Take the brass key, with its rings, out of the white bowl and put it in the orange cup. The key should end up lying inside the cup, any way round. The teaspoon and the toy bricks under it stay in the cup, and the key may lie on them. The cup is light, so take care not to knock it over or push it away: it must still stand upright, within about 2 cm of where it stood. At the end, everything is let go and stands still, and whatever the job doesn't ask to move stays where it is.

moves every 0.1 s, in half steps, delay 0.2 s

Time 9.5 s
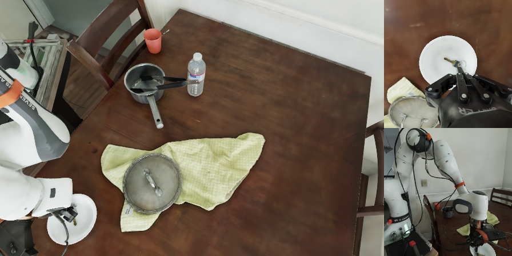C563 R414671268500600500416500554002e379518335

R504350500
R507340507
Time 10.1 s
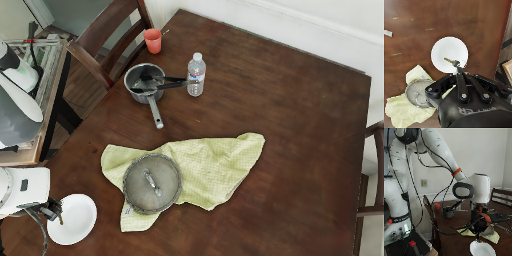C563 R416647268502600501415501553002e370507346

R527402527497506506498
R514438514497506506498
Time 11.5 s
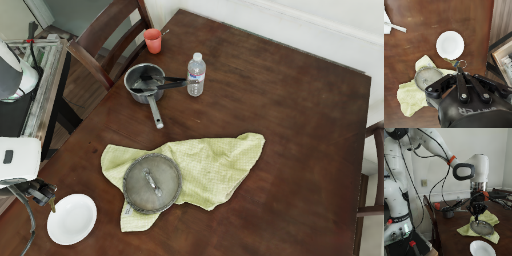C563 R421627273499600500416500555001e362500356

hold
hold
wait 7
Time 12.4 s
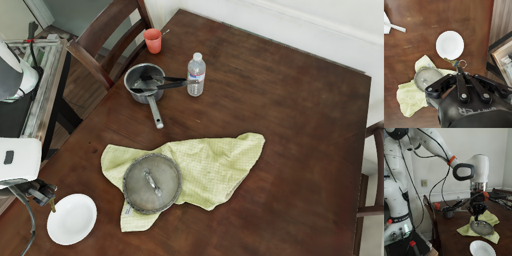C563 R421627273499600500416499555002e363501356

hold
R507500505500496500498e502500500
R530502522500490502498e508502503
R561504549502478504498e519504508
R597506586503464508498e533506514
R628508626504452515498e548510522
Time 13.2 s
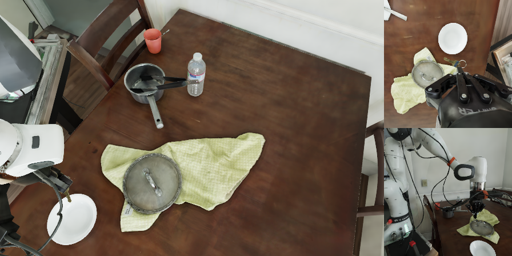C563 R430628281497600500411497545002e365501358

R653514721499426524498e571518551
R640514748497420528498e571522563
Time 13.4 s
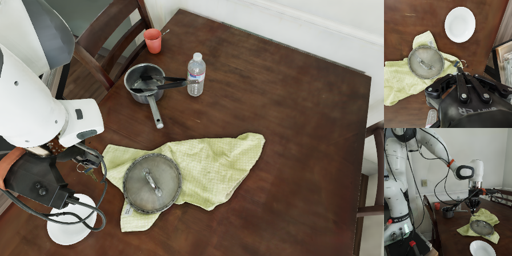C563 R442628294492600501405492530002e369502361

R623512770493416529498e570524575
R579508686493442521498e550518554
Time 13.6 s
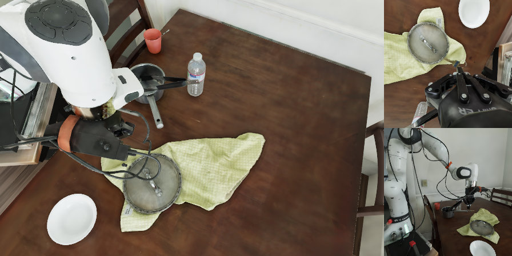C563 R454629312486599498401487510002e374503365

R564506697491442521498e545520562
R546504711489436521498e540522573
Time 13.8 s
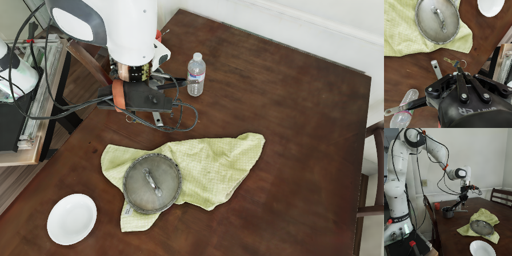C563 R463630334480598493403480489002e378504370

R535502754485424522498e535524593
R523502698488440517498e526518573
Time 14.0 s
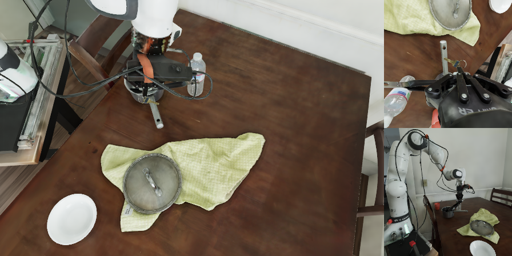C563 R468631349477597487407475475002e382505376

R508502710486438516498e521520581
R490500708484438516498e512522584
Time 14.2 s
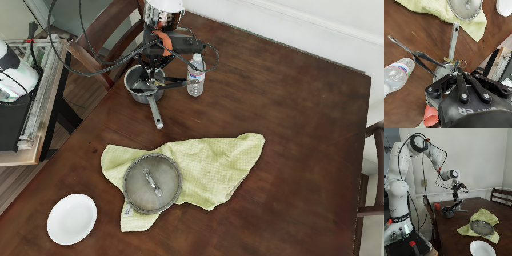C563 R470631369476595480414469459002e384506382

R474496726480432516498e505524595
R456494740478430514498e496524602
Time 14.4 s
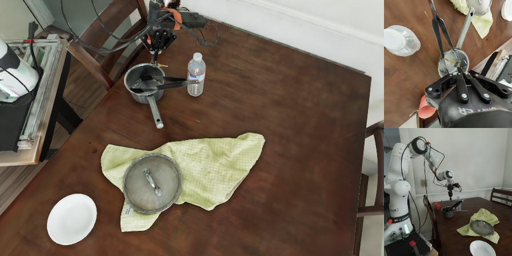C563 R470631385476593472423464447002e385508389

R445494727479434512498e489524597
R441494694481442510498e486522587
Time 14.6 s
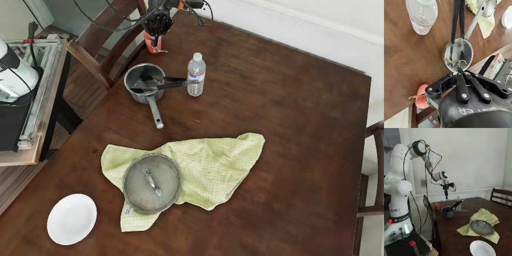C563 R468631403478591464435459436002e384509395

R446496651483454506498e486520571
R459496606487466505498e488516553
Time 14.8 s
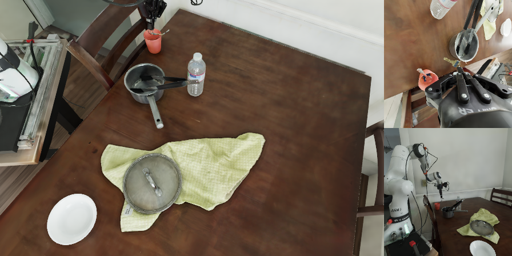C563 R463630422484588455449454428002e383510403

R476498564492478503498e494512534
R491498527496490504498e500508516
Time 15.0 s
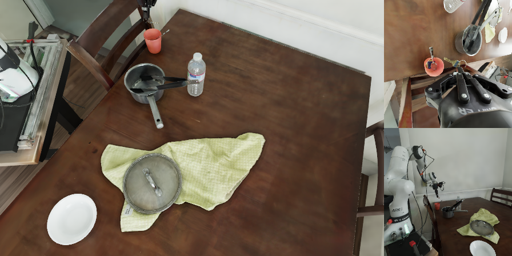C563 R458630435489586450459450424002e381512409

R502500504
R505500495
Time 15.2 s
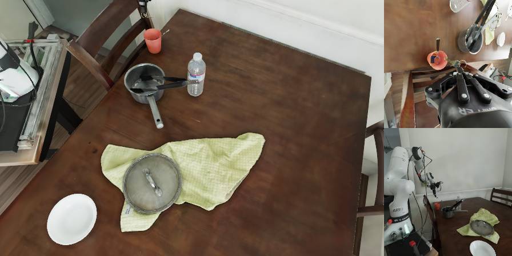C563 R455629441492585447464448422002e380512411

R505500495
R502500496
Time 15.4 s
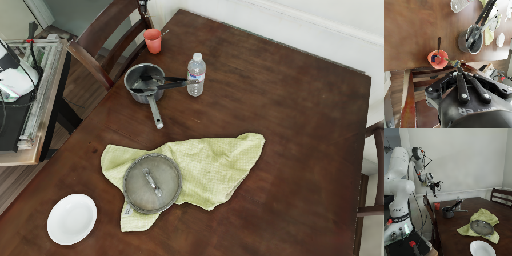C563 R455629441492584447464448422002e380513412

hold
hold
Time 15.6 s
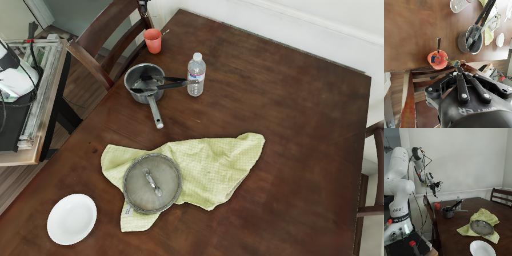C563 R456629441492584447464448423002e380513412

hold
hold
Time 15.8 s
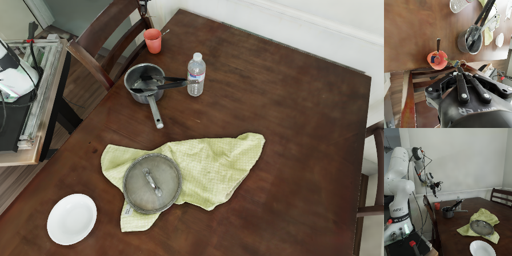C563 R456629441492584446464447423002e380513412

hold
R498500504
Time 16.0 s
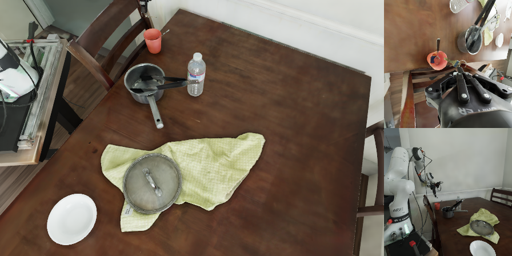C563 R456629440491584446464447423002e381513412

R496500504
R496500504
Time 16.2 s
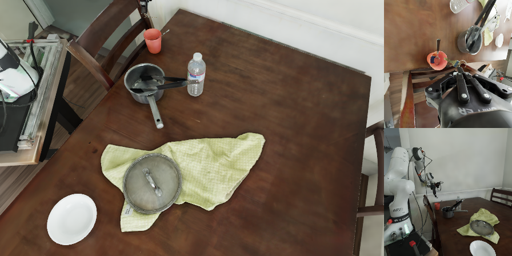C563 R456629440491584446465447423002e381513412

hold
hold
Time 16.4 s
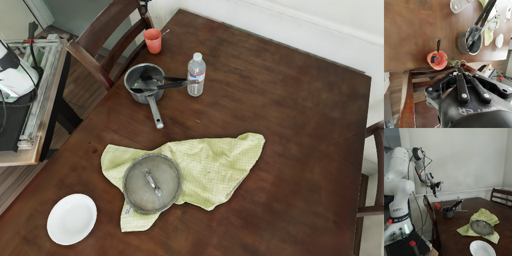C563 R456629441491584446465447423002e381513412

hold
hold
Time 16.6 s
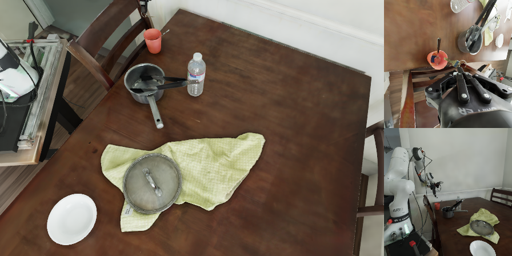C563 R456629441491584446465447423002e381513412

R502522500
R506544503
R507564505
R511580507
R513584510
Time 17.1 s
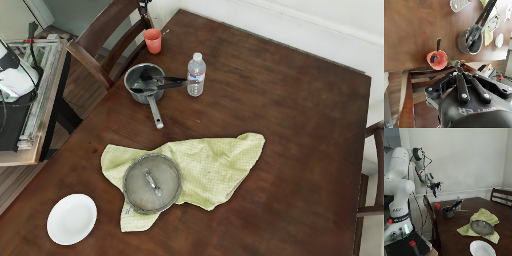C563 R456631440491584446466446423002e382514413

R513578510
R513560510503502494498
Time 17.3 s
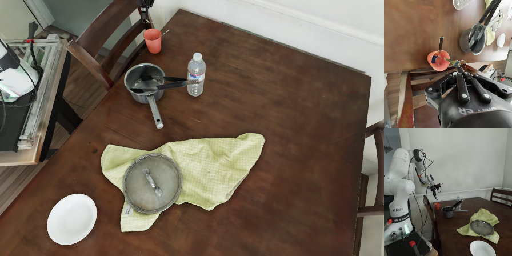C563 R456637440490583446467446423002e384516414

R511548509503502494498
R509540509503502492498
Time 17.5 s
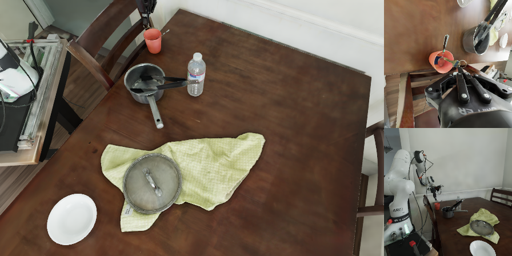C563 R456642440489583446468445423002e385518415

R509532509501502492498
R507530507501504492498
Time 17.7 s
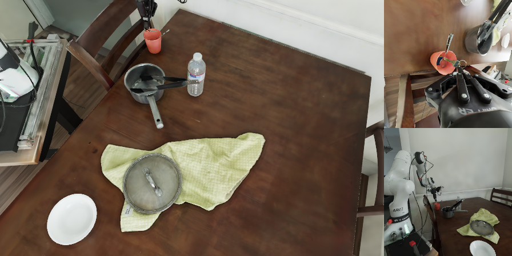C563 R456646440489583446468445423002e387520416

R505528505501504492498
R505528505501502492498
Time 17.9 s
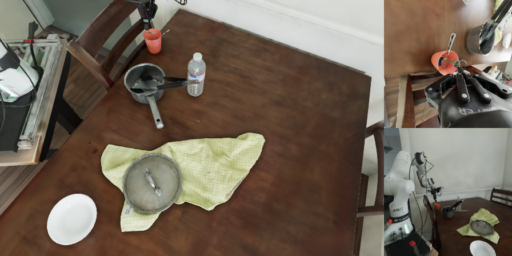C563 R456647440489583446468445423002e387521417

R507522505503502492498
R507522505503502492498
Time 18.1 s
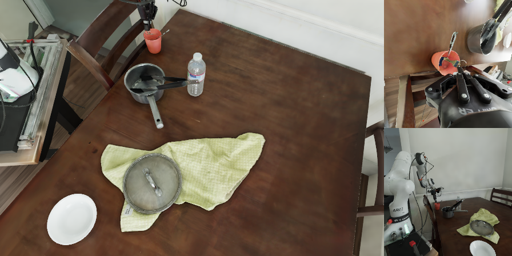C563 R456649440489583446468445423002e388521417

R507522505501502492498
R507518505501502492498
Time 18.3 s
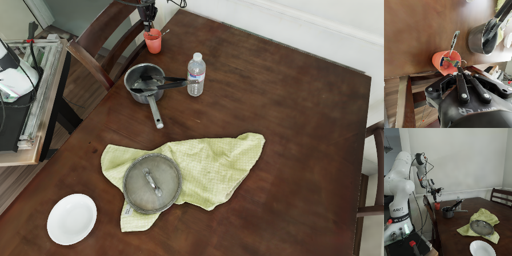C563 R456650440489583446468445423002e388522418

R507516505501504492498
R507512505501502492498
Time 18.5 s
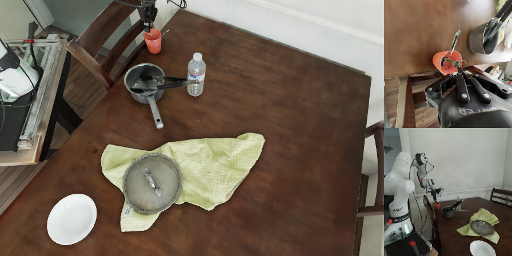C563 R456651440489583446468445423002e388522418

R509510505501502490498
R509508505501502490498
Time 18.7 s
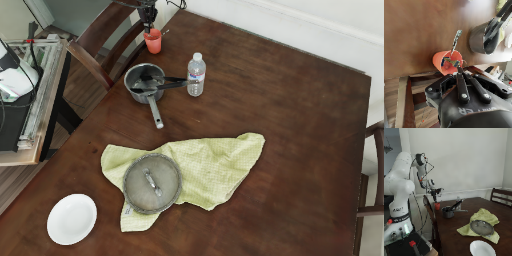C563 R455652440489583446468445423002e389523418

R509508505501502492498
R506506503501502494498
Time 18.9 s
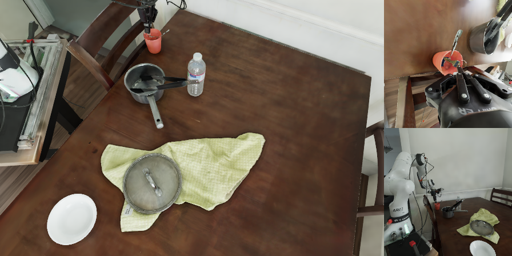C563 R456652440489583446468445423002e389523418

R502504500
hold
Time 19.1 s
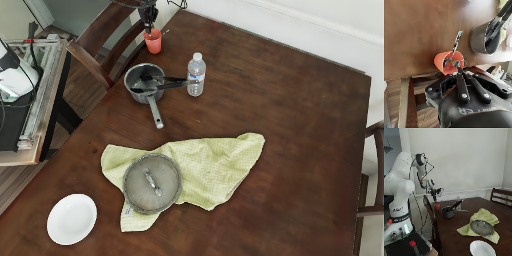C563 R456652441490584446466446423002e389523418

hold
hold
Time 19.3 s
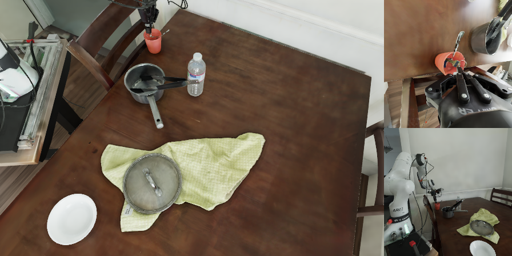C563 R457653441491584447465447423002e389523418

hold
hold
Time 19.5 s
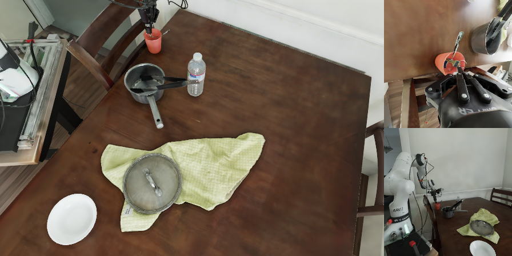C563 R457653441491584446465447423002e389523418

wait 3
R500498498500500500518
R500498498500500498518
R500498498500500498517
